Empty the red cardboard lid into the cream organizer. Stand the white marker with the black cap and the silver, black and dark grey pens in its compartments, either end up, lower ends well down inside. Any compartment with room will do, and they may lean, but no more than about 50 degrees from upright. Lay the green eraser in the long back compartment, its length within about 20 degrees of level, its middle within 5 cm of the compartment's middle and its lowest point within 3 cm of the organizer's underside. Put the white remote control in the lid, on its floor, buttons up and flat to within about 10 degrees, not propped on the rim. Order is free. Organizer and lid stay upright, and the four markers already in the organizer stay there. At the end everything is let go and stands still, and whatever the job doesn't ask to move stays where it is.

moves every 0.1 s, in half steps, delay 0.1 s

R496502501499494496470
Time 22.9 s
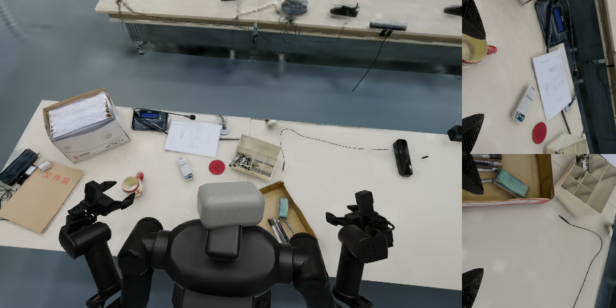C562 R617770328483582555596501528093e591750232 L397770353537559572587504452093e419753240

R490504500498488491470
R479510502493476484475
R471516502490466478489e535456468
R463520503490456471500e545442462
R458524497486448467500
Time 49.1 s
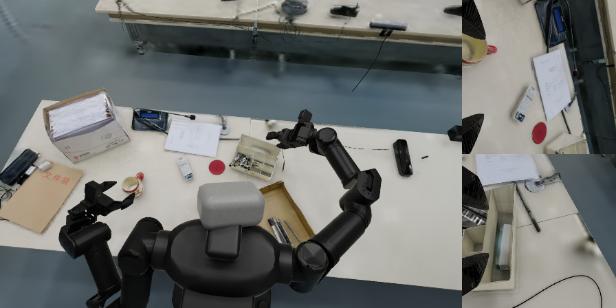C562 R559782414465586536583547468054e610709316 L397770353537559572587504452093e419753240

R513522437496484491474
R518530412497478487490
R523542386493470482500
R523548370492464480500
R525550366492462480500
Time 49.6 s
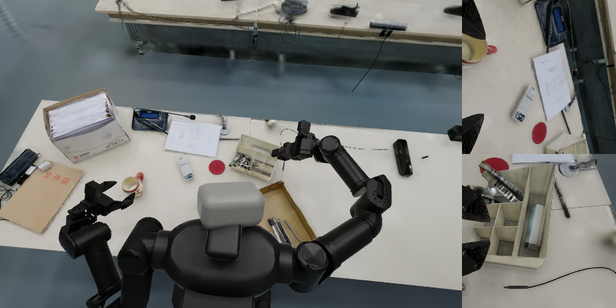C562 R563789393469591526592536484024e617707308 L397770353537559572587504452093e419753240

R526550364490462480500
R526552364490462480500
R525550366492462480500
R526550364494462480500
R524550362494460480500
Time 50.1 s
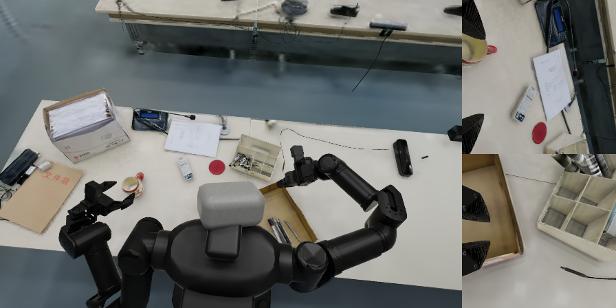C562 R570801360481598510597517515024e624705296 L397770353537559572587504452093e419753240

R525548368494460480500
R521546376495462483500
R517542397497468487500
R513538415496472489500
R509530449498478491500
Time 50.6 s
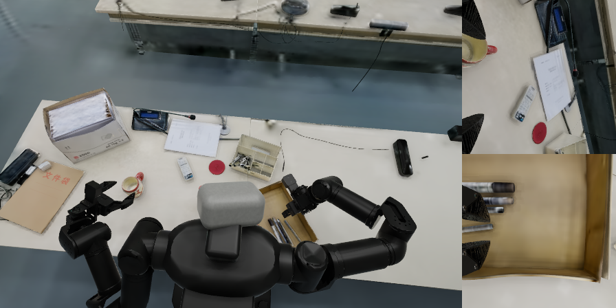C562 R577814329496600503588502548024e628704286 L397770353537559572587504452093e419753240

R503524468497484493500
R498512487499492496500
R495504493
R496502497
hold
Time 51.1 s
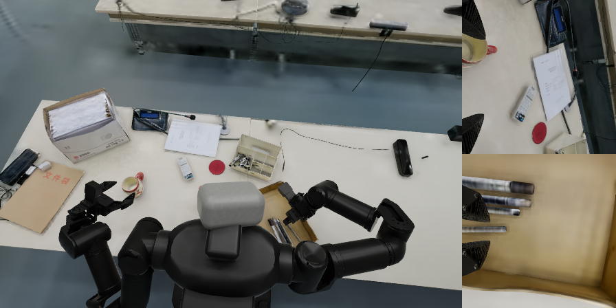C562 R578816326499600502585500553024e628706286 L397770353537559572587504452093e419753240

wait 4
R500502500
R500504500
R500506500
R500506500
R502506500
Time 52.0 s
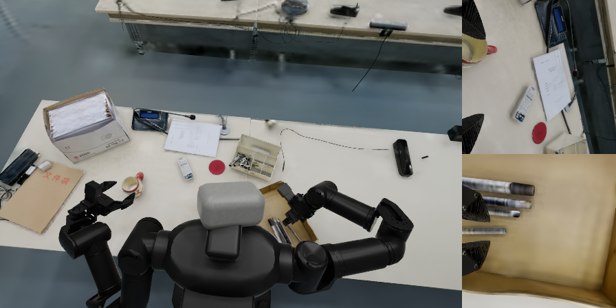C562 R577817325499600502584500554024e628706286 L397770353537559572587504452093e419753240

R502506500
R500506500
R500506498
R502508498
R502508498
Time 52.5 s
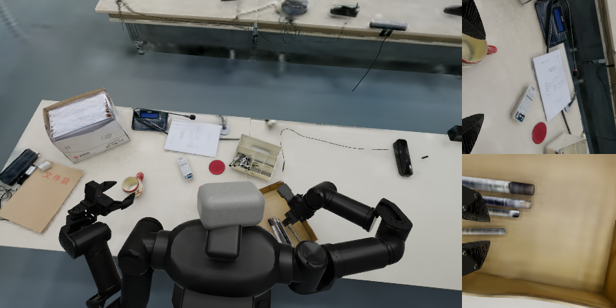C562 R577819325499600502584500554024e627706286 L397770353537559572587504452093e419753240

R502506500
R500506500
R500506500
R500506498
R502506500
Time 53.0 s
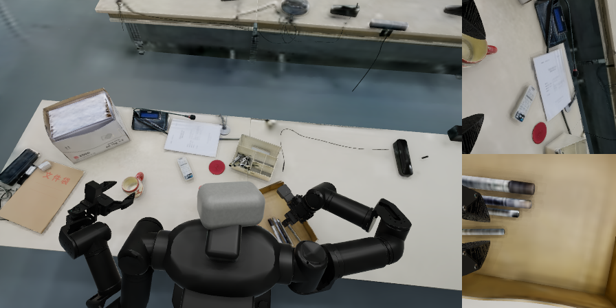C562 R577820325499600502584500554024e627707286 L397770353537559572587504452093e419753240

R502506500
R502506500
R500506500
R500506500
R502506500
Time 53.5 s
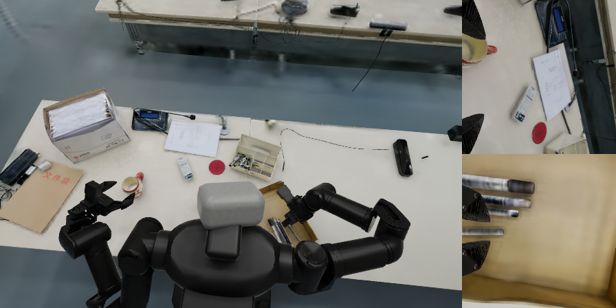C562 R577822325499600502584500554024e627708287 L397770353537559572587504452093e419753240

R502506500
R502506500
R502506500
R502506500
R500506500
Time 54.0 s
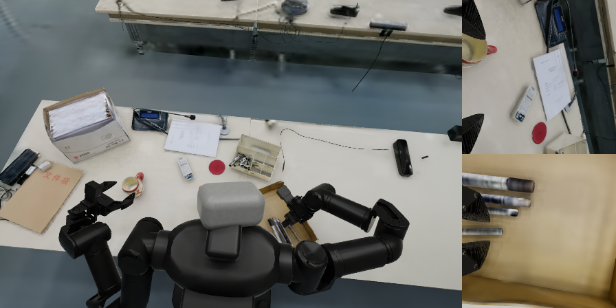C562 R577823325499600502584500554024e627708287 L397770353537559572587504452093e419753240

R500508500
R502508500
R502506500
R502506500
R500506500
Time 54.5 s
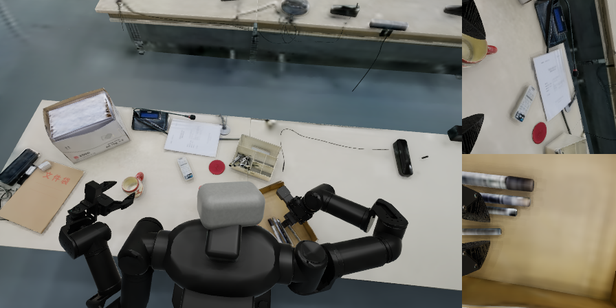C562 R577824325499600502584500554024e627709287 L397770353537559572587504452093e419753240

R500506500
R502506500502500502500
R502506500
R504506499
R502504500
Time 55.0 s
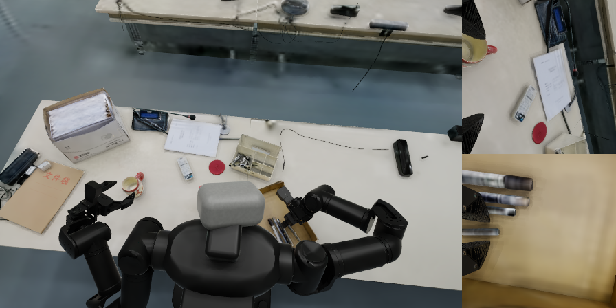C562 R577826325498600502584501554024e627709287 L397770353537559572587504452093e419753240

R502504500
R502506500
R502504500
R500500500
hold
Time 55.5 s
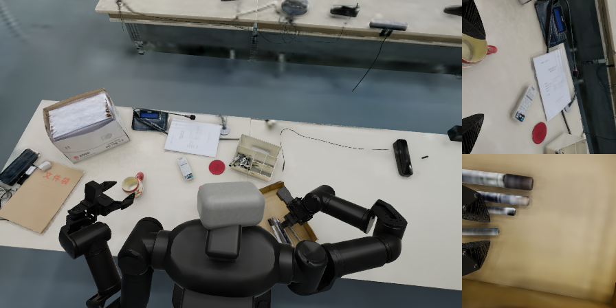C562 R577826325498600502584501554024e627709287 L397770353537559572587504452093e419753240

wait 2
R502500500500500500476
R502498500498500500476
R498500498498500500484
R500500500500500500492
R502486500500500500492
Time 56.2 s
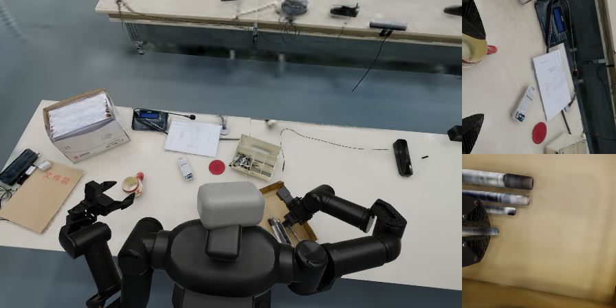C562 R577826325498600502584501554009e627709287 L397770353537559572587504452093e419753240

R502472500500500500492
R500454512504500501492
R496444522505502503492
R483442554514502509492
R473442584524504513492
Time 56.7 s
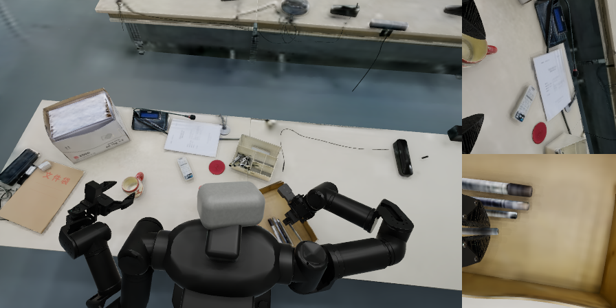C562 R576817327495600505584501554009e628705285 L397770353537559572587504452093e419753240

R464438605531506517492
R460436614535504517492
R460436616535504517492
R458438616535504519492
R460438616537504520492
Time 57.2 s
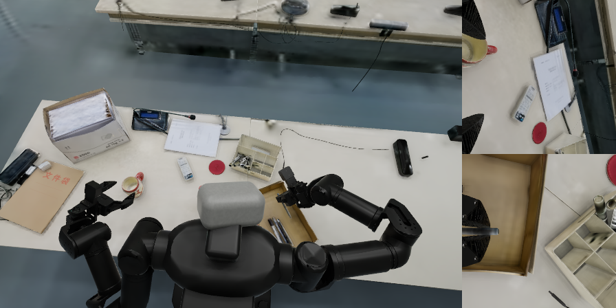C562 R564800358478591536587501550009e629702284 L397770353537559572587504452093e419753240

R462438615537506520492
R463440613537506520492
R459442610537504520492
R459444610537504518492
R459446610539504518492
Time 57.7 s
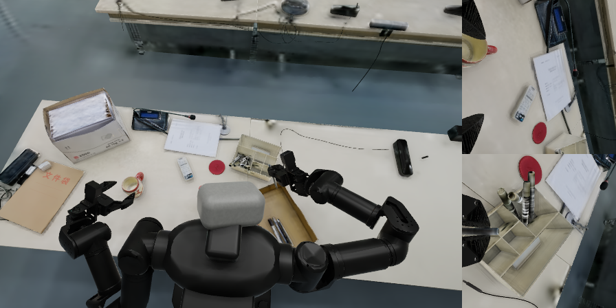C562 R554785385466569564589500547009e628704287 L397770353537559572587504452093e419753240

R461454602537504518492
R464464595533504517492
R470472578525502515492
R477480563520502512492
R486484546517502508492
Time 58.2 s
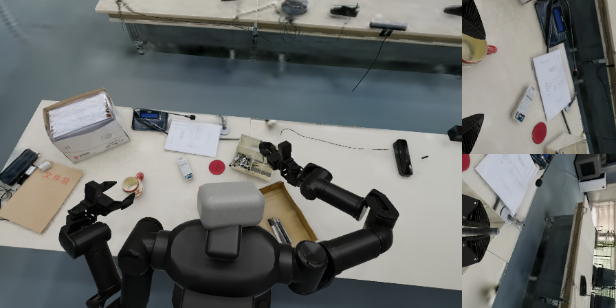C562 R543771411459538583590500544009e622712296 L397770353537559572587504452093e419753240

R492492531511502504492
R499498516
R501500506
hold
hold
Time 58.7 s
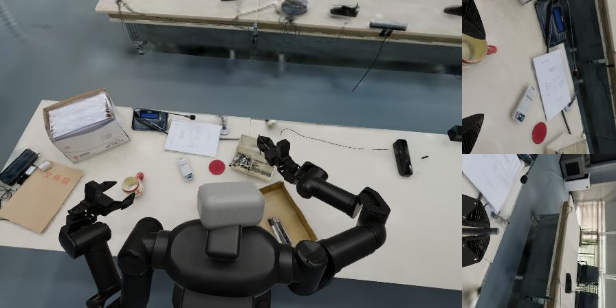C562 R542771415459533585590500543009e620715299 L397770353537559572587504452093e419753240

hold
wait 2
R501516496
R501534494
R505566487
R506588483
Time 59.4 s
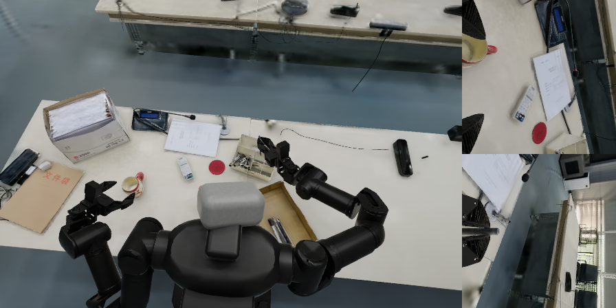C562 R543774415459532586590500543009e619717299 L397770353537559572587504452093e419753240

R506596479
R506590481
R505568485
R504552489
R502536492
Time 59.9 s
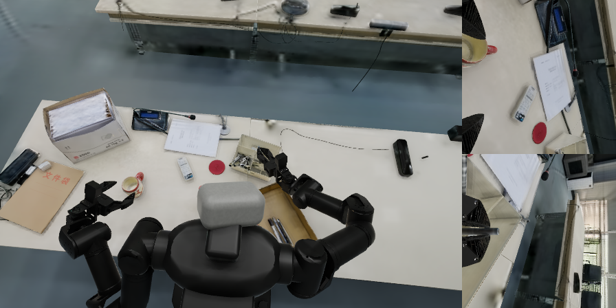C562 R544794411459532586590500543009e614725300 L397770353537559572587504452093e419753240

R502530492
R499516494
R498506498
hold
hold
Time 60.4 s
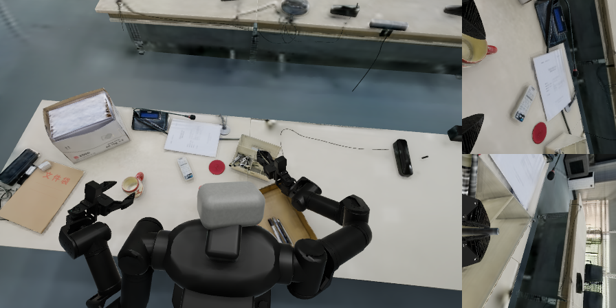C562 R544798411459533585590500543009e613728300 L397770353537559572587504452093e419753240

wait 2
R500500500498500500519
R500500500498500500519
R500498500500500500516
R502500498500500500507
hold
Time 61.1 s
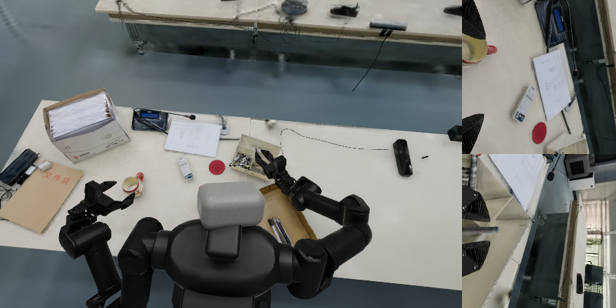C562 R544798411459533585590500543026e613727300 L397770353537559572587504452093e419753240

hold
hold
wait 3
R507494487
R513486476
R523474456
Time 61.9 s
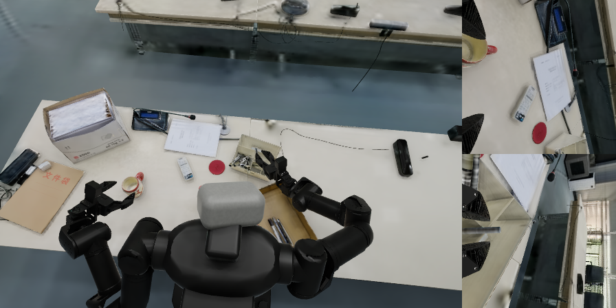C562 R545797409459533585590500543027e615726298 L397770353537559572587504452093e419753240

R527464440
R524486415483502492500
R515508395468502487500
R506518381458502485500
R506532373453502480500
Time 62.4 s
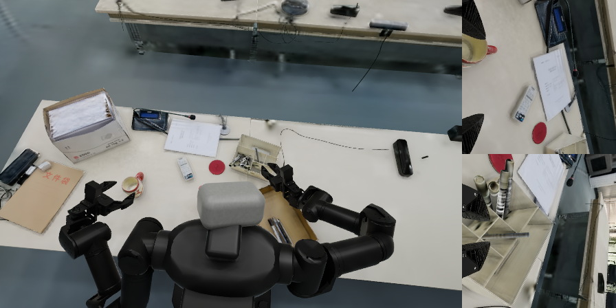C562 R552798384465555576591501541027e625714286 L397770353537559572587504452093e419753240

R502530370453500480500
R504528370453500480500
R510526371455500481500
R510526371457498481500
R513528378459498481500
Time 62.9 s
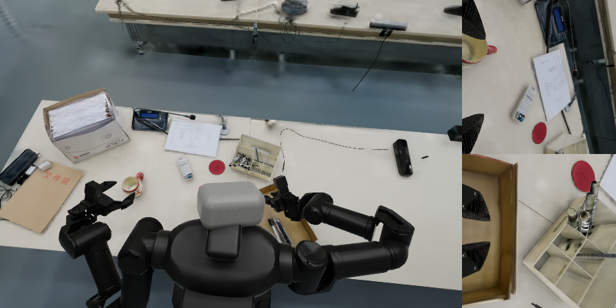C562 R554807351478586547592501540027e629706282 L397770353537559572587504452093e419753240

R512528384461498482500
R507526407466496485500
R503526427470496488500
R504520462480498490500
R501514484487498493500
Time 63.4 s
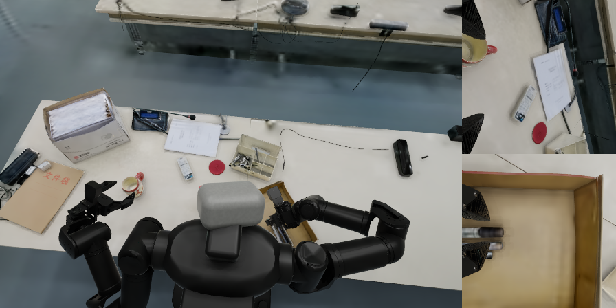C562 R557815325491598516591501542027e627707286 L397770353537559572587504452093e419753240

R500506498493500496500
hold
R501500504
hold
hold
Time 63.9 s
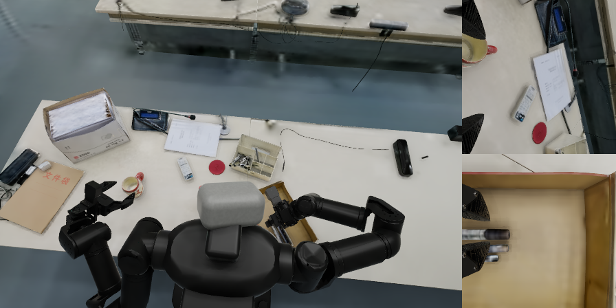C562 R557816324493599511591501542027e625708291 L397770353537559572587504452093e419753240

R501514504496500497500
R501528506491500494500
R501536504491500494500
R501538504495500497500
R500530498
R500520498
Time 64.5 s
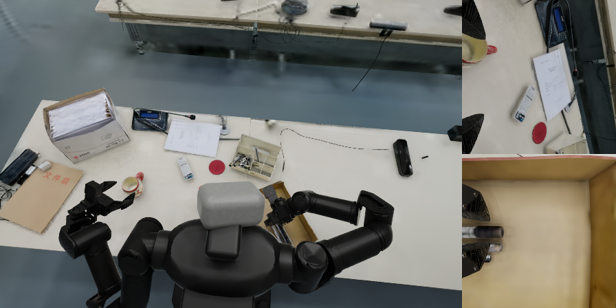C562 R557824325497600506591500542027e622711296 L397770353537559572587504452093e419753240

R498512498
R498510500
R500506500
hold
hold
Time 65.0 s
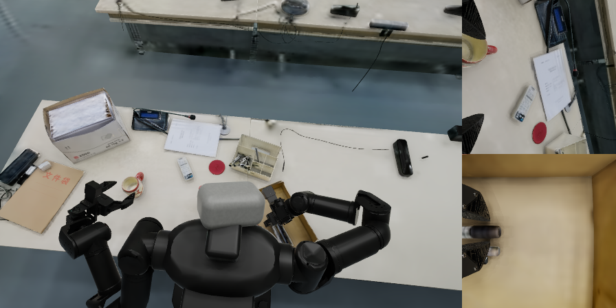C562 R557825325497600506591501542027e622712297 L397770353537559572587504452093e419753240

hold
R500502498500500498473
R500500498500500498473
R498500498500500500482
R498500498500500502484
R498500500500500500484
